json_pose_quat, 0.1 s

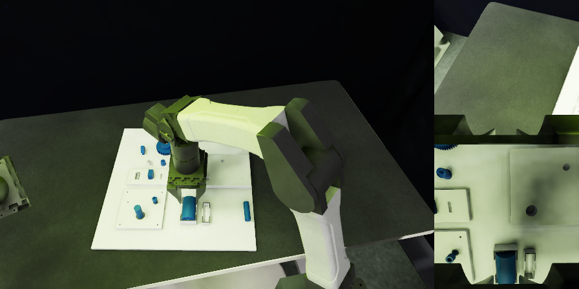R 264 -6 62, 7 -1 -100, -21 -98 0, 36. L 250 329 163, 62 20 -76, 31 -95 0, 30. Camera -115 1 703, 64 -13 -76, -19 -98 0
{"right": {"position": [0.264, -0.006, 0.062], "rotation": [0.003, 0.993, -0.108, 0.037], "gripper": 0.036}, "left": {"position": [0.250, 0.329, 0.163], "rotation": [0.056, -0.927, -0.149, -0.341], "gripper": 0.030}}

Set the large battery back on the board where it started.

{"right": {"position": [0.262, -0.005, 0.048], "rotation": [0.012, 0.994, -0.108, 0.024]}, "left": {"position": [0.236, 0.331, 0.157], "rotation": [0.055, -0.927, -0.149, -0.340]}}
